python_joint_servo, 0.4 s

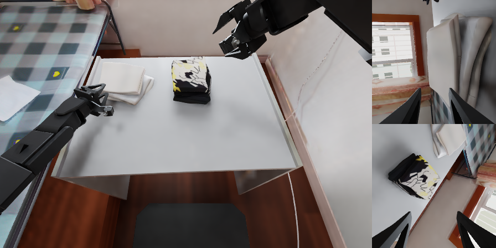R joints -68 32 58 -94 10 67 11, 632 -72 297, 44 51 -74, 49 56 67, 64. L joints 18 -41 -32 67 -46 6 13, 649 343 89, 91 -34 -24, -23 9 -97, 39. Torso joints 60. Base. Camera 219 27 572, 50 0 -86, 0 -100 0
right.servo_j([-1.180, 0.557, 1.017, -1.644, 0.168, 1.178, 0.195])
right.gripper.move(0.064)
left.servo_j([0.317, -0.715, -0.565, 1.167, -0.797, 0.113, 0.224])
left.gripper.move(0.039)
torso.move(0.060)
base.move(0.000, 0.000, 0.000)

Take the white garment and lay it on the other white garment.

right.gripper.move(0.065)
left.servo_j([0.308, -0.726, -0.558, 1.176, -0.793, 0.111, 0.224])
left.gripper.move(0.040)
